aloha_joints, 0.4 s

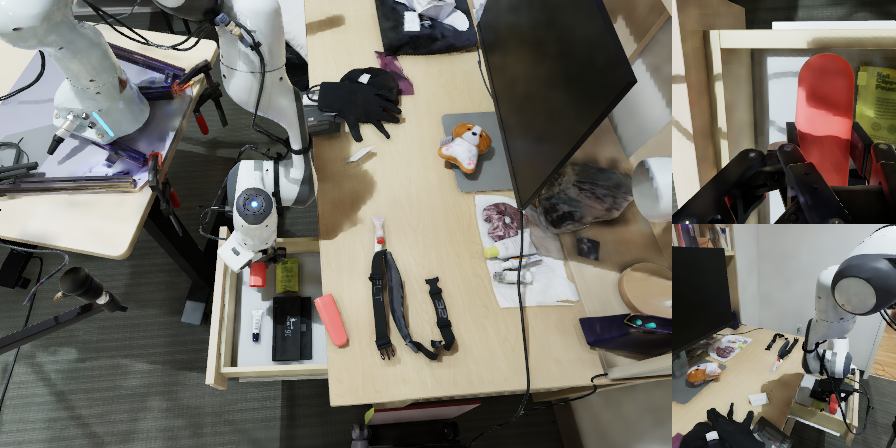R joints 6 63 -26 -117 68 155 3, 372 -243 -123, -14 3 -99, 97 21 -13, 39. Camera 638 -613 919, -8 44 -89, 98 18 0
[0.099, 1.107, -0.453, -2.049, 1.179, 2.710, 0.058, 0.44]

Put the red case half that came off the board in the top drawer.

[0.035, 1.273, -0.407, -1.902, 1.234, 2.790, 0.021, 0.00]
